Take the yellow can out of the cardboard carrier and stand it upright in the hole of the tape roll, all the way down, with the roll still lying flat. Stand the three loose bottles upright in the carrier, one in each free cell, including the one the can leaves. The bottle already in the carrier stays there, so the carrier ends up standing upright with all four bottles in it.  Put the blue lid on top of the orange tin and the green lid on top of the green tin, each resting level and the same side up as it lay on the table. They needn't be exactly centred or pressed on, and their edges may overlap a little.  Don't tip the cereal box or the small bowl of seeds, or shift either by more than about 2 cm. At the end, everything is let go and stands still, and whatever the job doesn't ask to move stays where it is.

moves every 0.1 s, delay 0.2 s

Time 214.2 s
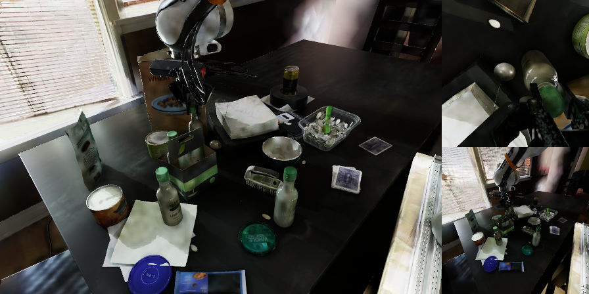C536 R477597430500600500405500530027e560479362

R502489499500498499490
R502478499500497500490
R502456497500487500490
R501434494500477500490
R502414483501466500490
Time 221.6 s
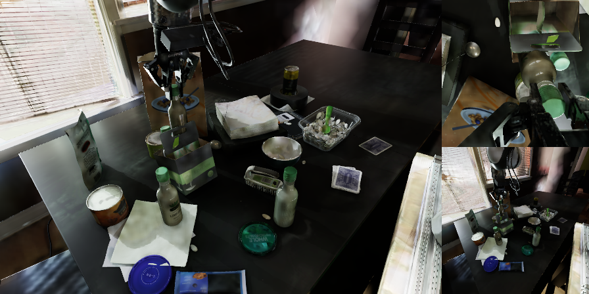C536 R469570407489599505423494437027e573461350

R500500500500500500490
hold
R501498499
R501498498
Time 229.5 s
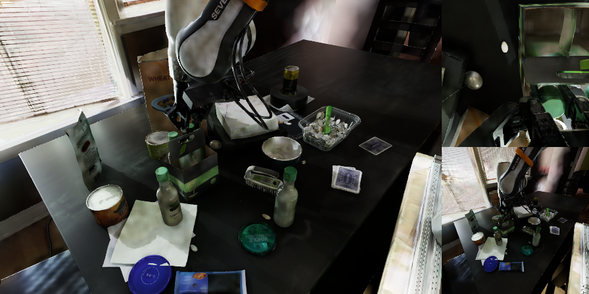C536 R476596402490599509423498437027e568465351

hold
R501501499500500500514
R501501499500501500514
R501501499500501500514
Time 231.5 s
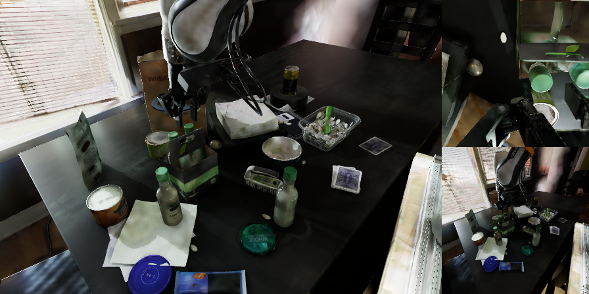C536 R474584402489599509425498434045e571462348

R465502435497482497511
R461514428497482496506
R461520426498482496512
R462522426498482496507
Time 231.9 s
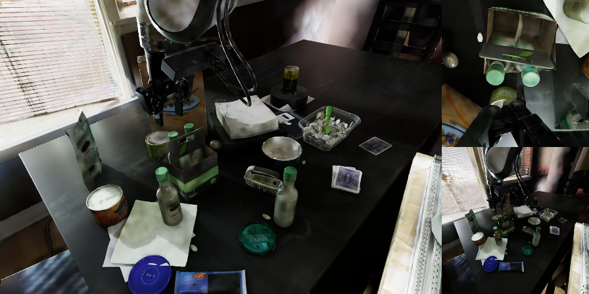C536 R466577386489599506436498423058e572460344

R467522426498482496512
R471521426499483496506
R476520424499483496511
R480519423499483496507
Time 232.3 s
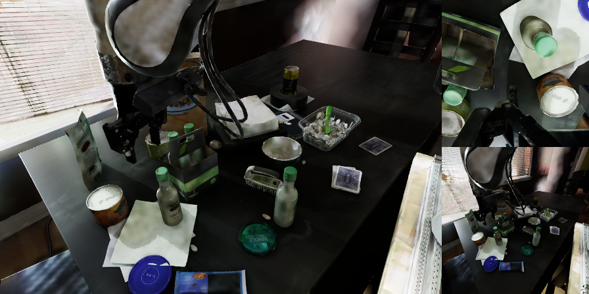C536 R457582365491600503449498414068e566463341

R485521425499483496512
R489522429499482496507
R493539444500482495506
R495556457500481495500
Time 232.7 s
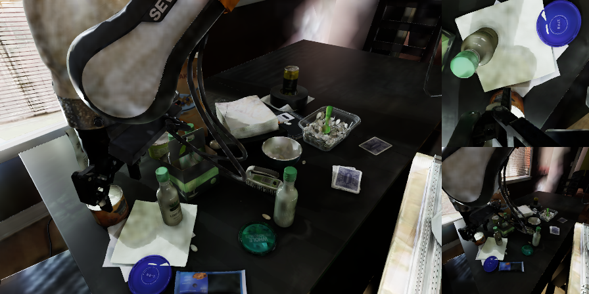C536 R451589337494600501468499405085e559468335

R495574475500482496500
R493585487499483497500
R491585495499485498500
R490580499499485499500
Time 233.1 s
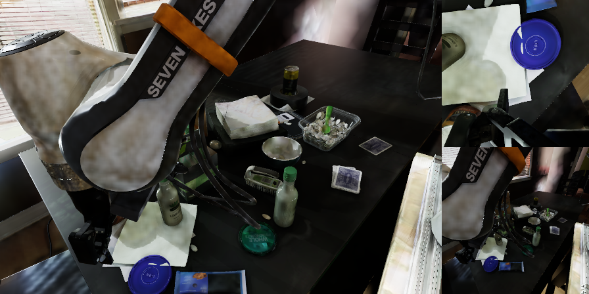C536 R452604324499600501485501401087e552475332

R488561500499488500500
R488544500499491500500
R488523499499494501500
R489509499500496502500
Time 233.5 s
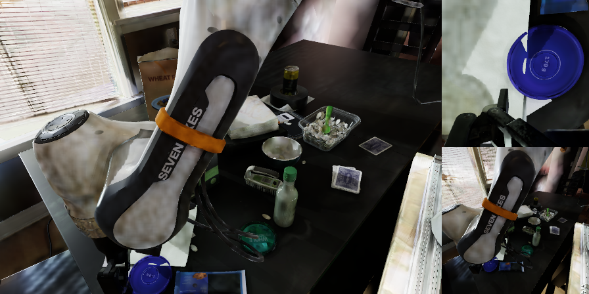C536 R452625323501600500497500400087e544487334

R490501499500497502500
R492499499
R494500499
R496501499
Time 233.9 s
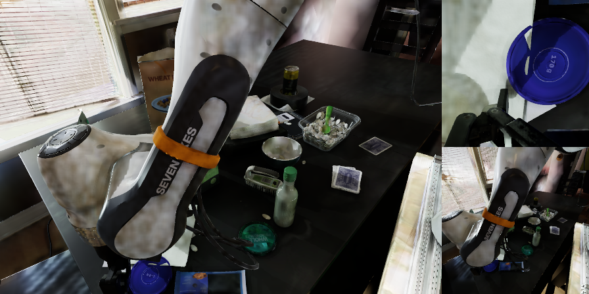C536 R451630323501600500500500400087e542492334

R497502499
R498502500
R498502500
R499502500
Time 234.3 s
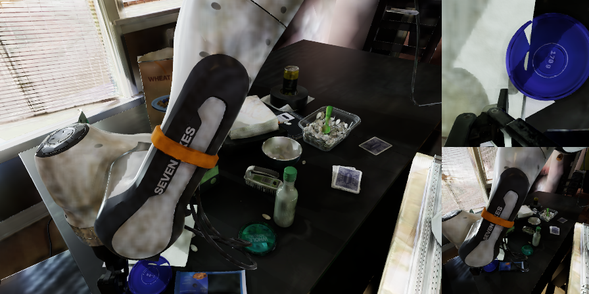C536 R450630323501600500502500400087e541492334

hold
hold
hold
hold
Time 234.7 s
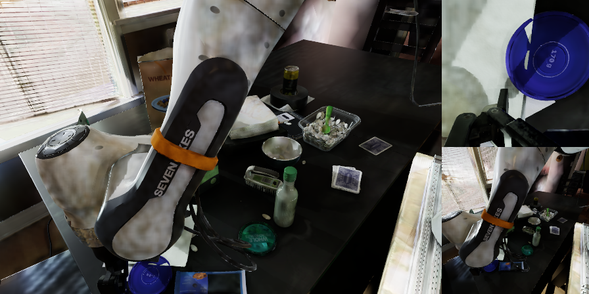C536 R449631323500600500502500400087e541493334

hold
R500501500
R500503500
R500505500
R500507500
R500507500
R501507500
R503505500
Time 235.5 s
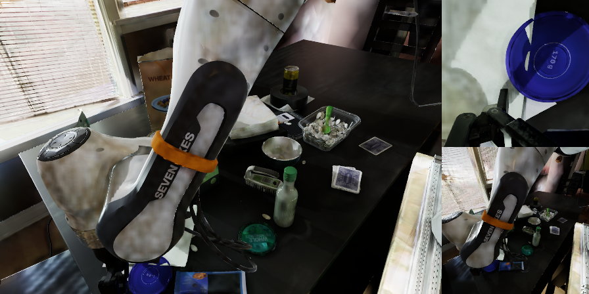C536 R449632323500600500502500400087e541493334

R506503500
R508501500
R511501500
R512502500
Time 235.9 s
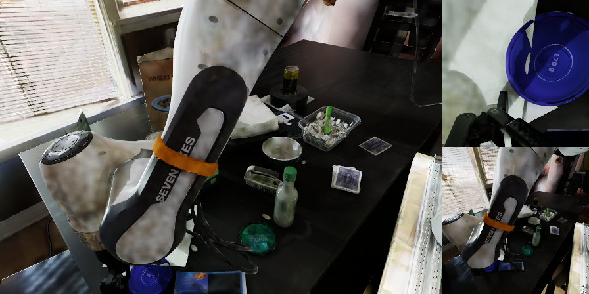C536 R450633323500600500502500400087e541494334

R512502500
R511503500
R511503500
R511503500
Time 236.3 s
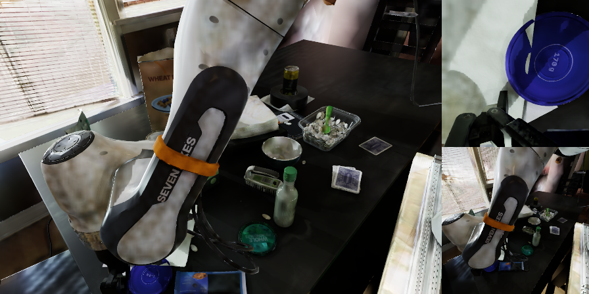C536 R449633323500600500502500400087e541494334

R512503500
R511503500
R511503500
R511502500500501498493
R511502500500501498493
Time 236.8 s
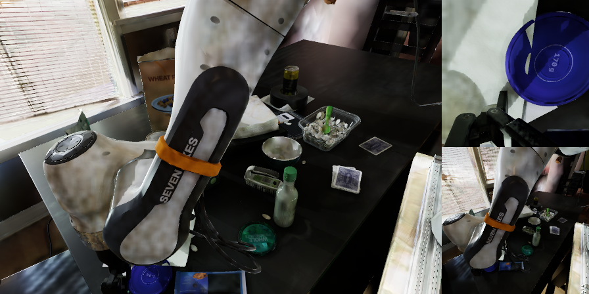C536 R450633323499600500503500400088e541494334

R510502500500501498482
R509504496499501498488
R508504496499501498490
R508506493499501497500
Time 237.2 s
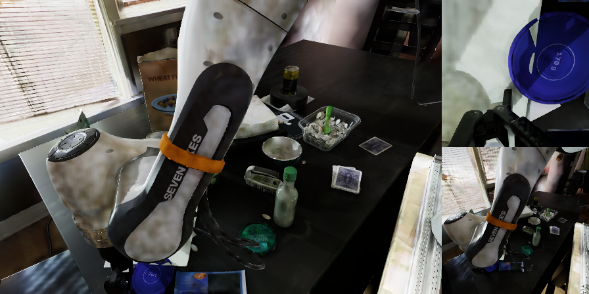C536 R450632324498600501503501400074e541492334

R507506492499501497500
R507506492499501497500
R507506492499501497500
R507506492499501497500
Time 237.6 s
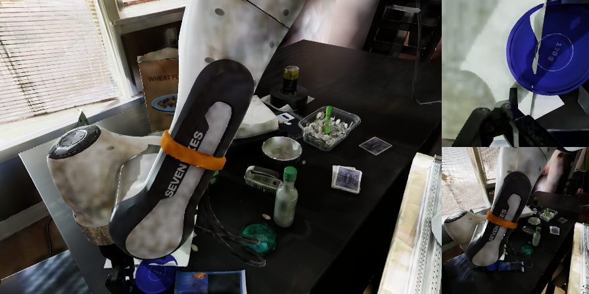C536 R451632325498600501503501400069e542492334

R507506492499501497500
R507506492499501497500
R507506492499501497500
R507506492499501497500
R507506492499501497500
R507506492499501497500
R507506492499501497500
R505501496499501497512
R504496500499501497512
R506494500499501498517
R504490501499501498508
R502489501499501499507
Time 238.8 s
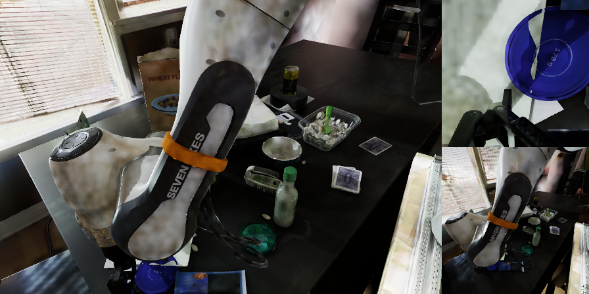C536 R452632324499600501503501400080e542492334

R500488501
R498487501
R497487501
R496487500
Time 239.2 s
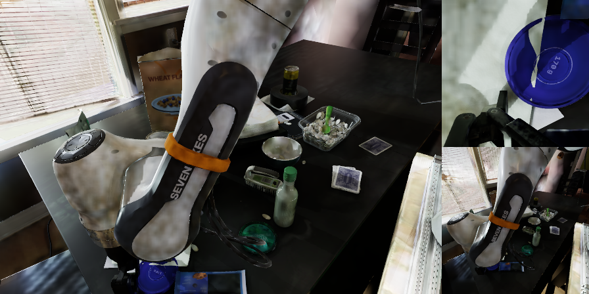C536 R454633324500600501503501400088e542491334

R495487500
R496488500
R498491499
R500495498
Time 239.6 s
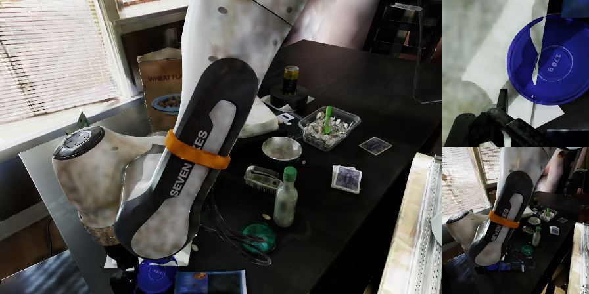C536 R453632325500600501503501400088e542491334

R501499497
R501502497
R501502498
R500502499
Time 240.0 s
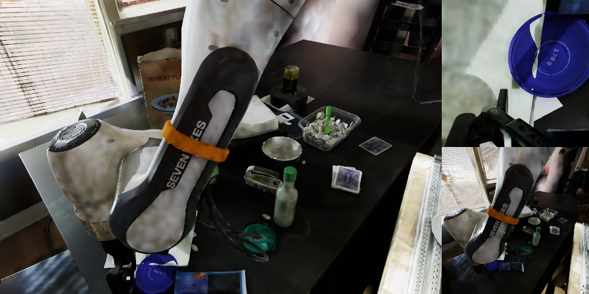C536 R453629325500600501502501400088e543489335

R499502500
R499502500
R499502500
R499502500
R499502500
R499502500
R499502500
R499502500
R498503500
R498505500
R497507500
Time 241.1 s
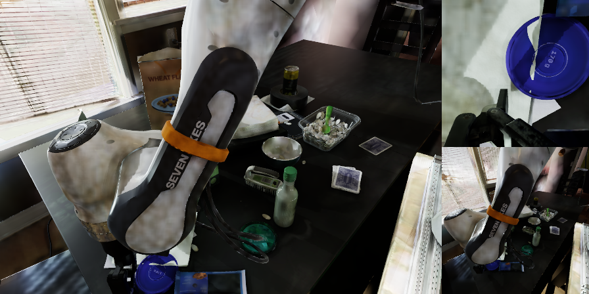C536 R453630324501600500502500400088e543490335

R497508500
R496507501
R496506501
R497504501
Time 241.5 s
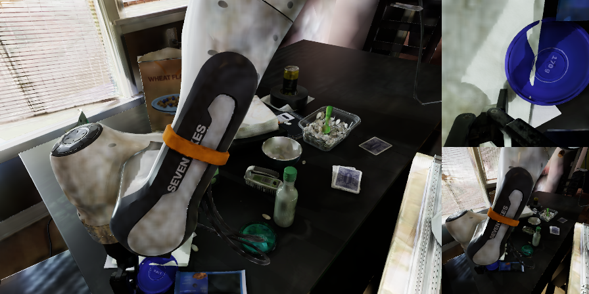C536 R454631324502600500502500400088e542490335

R499503501
R501502502
R504501502
R503501502
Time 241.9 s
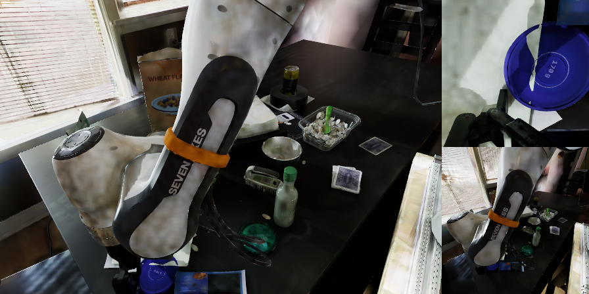C536 R455632324502600500502500400088e542491335

R502501502
R501500502
R500501502
R501501502
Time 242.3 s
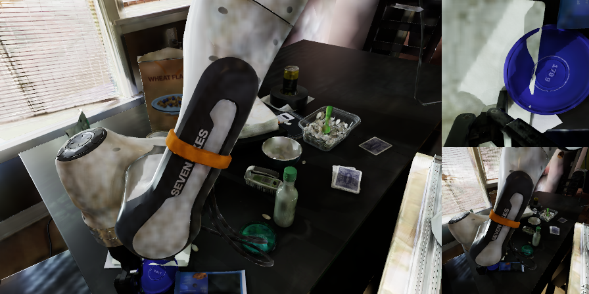C536 R456633324502600500502500400088e542491335

R501501502
R501501502
R500500502
R500500502500500502493
R500500502500500501493
R501500501500500501482
R501501499500500500486
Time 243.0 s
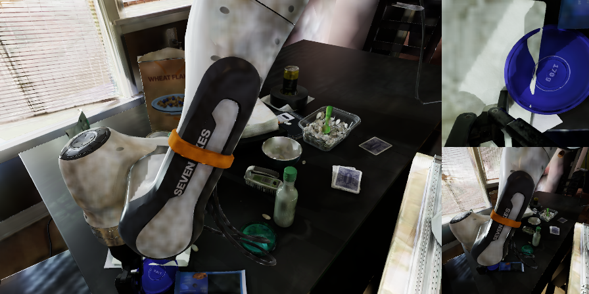C536 R455633325501600500502500400085e542490335

R501501499500500500486
R501501499500500500486
hold
hold
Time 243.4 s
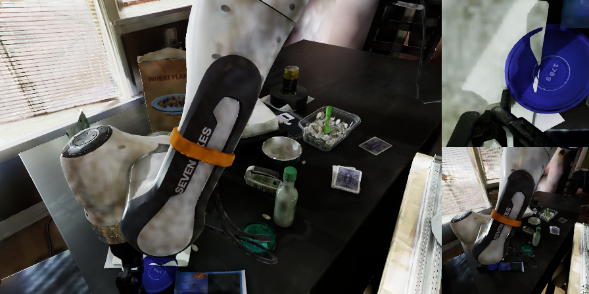C536 R455633325500600500502500400083e543490335

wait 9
R501490499
R501478499
R498458500
R494439502
R488438507500487499490
R485444510500474498490
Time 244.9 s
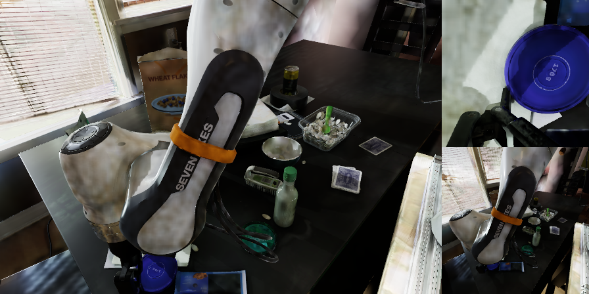C536 R454629325499600500502500400082e544488335

R479458517500460497490
R470470523501452497490
R466477530501447498490
R464482534501445499490
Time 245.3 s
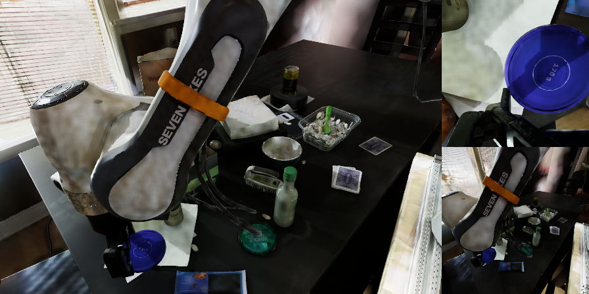C536 R450615327499600499530499404082e547483338

R467485537501444499490
R471486540501444499490
R477485544501444499490
R482483547501444499490
